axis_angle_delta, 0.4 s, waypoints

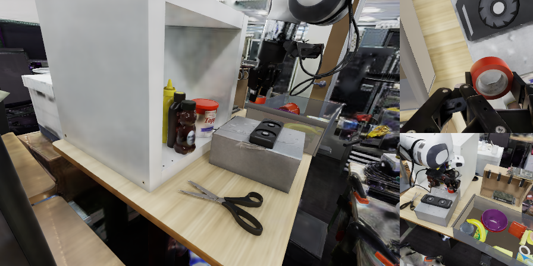R 478 -44 183, 12 -5 -99, 28 96 -1, 48. Camera 310 588 313, 46 -79 -40, -84 -54 10

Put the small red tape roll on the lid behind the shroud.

position: 3.6 0.8 -6.1; rotation: 0.34 -0.37 -0.86 1.7; gripper: 0.9
